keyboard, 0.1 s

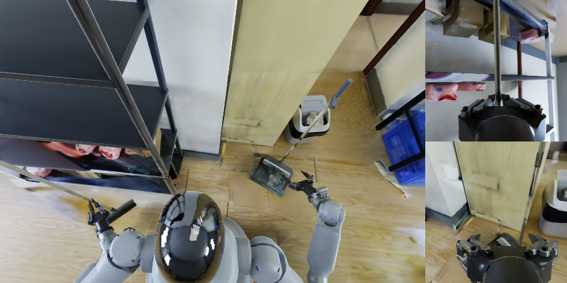R 458 1161 381, -24 58 78, 95 -1 30, 97. L -548 1088 221, -59 16 79, -80 1 -60, 13. Camera 1565, 2 90 44, 100 -2 0

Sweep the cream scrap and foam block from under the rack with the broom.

L> a24 f8 s13 i1 q3 l1 x13
